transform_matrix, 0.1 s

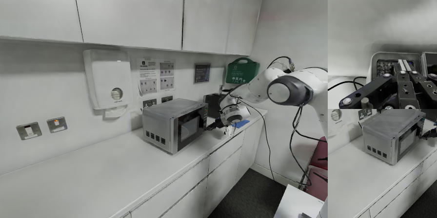R 690 -203 40, 75 24 -61, -30 95 1, 0. Camera 136 648 534, 75 -59 -31, -62 -78 -1
matrix: -0.587 -0.298 0.752 0.690 -0.179 0.954 0.239 -0.203 -0.789 0.006 -0.614 0.040; gripper: 0.000

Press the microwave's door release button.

matrix: -0.591 -0.291 0.752 0.693 -0.182 0.957 0.227 -0.203 -0.786 -0.002 -0.619 0.041
